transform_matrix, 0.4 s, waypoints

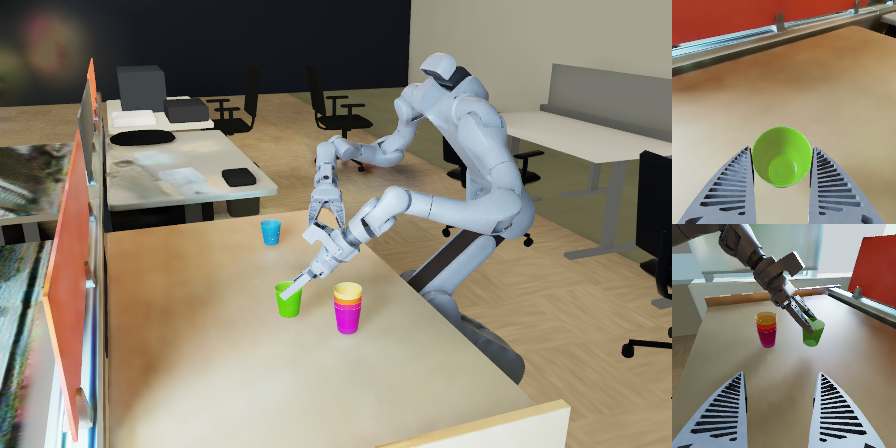R 387 -24 189, 29 82 -50, 94 -34 0, 92. L 574 211 117, 57 -42 -71, -59 -81 0, 79. Camera 980 1686 864, -32 -88 -34, -94 34 0
right matrix: 0.172 0.941 0.290 0.387 0.470 -0.337 0.816 -0.024 0.866 -0.004 -0.500 0.189; gripper: 0.092
left matrix: 0.572 -0.588 0.571 0.574 -0.416 -0.809 -0.416 0.211 0.707 0.001 -0.707 0.117; gripper: 0.079

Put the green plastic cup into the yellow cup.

right matrix: 0.171 0.942 0.289 0.387 0.470 -0.336 0.816 -0.024 0.866 -0.003 -0.500 0.189; gripper: 0.094
left matrix: 0.574 -0.589 0.569 0.498 -0.417 -0.808 -0.416 0.256 0.705 0.002 -0.710 0.231; gripper: 0.074
